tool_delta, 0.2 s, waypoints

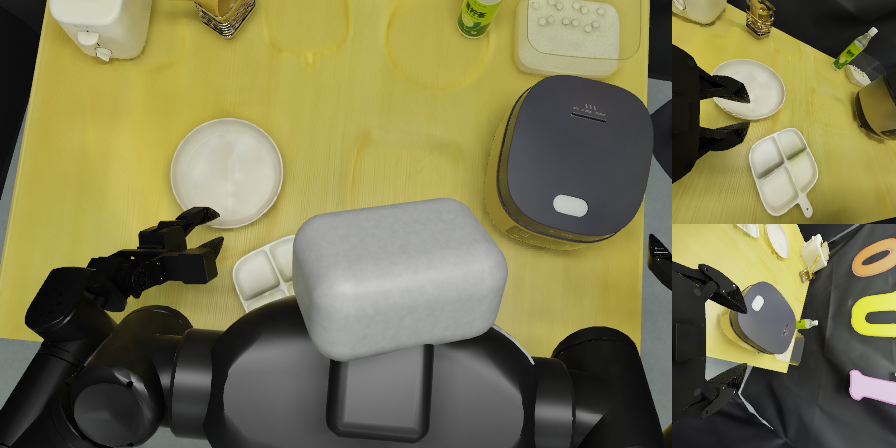R 502 986 159, -24 60 76, 95 0 30, 92. L -210 1181 181, 45 80 41, 12 40 -91, 36. Camera 1268, 0 99 16, 100 0 0

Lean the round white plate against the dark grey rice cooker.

L497502507500500500501
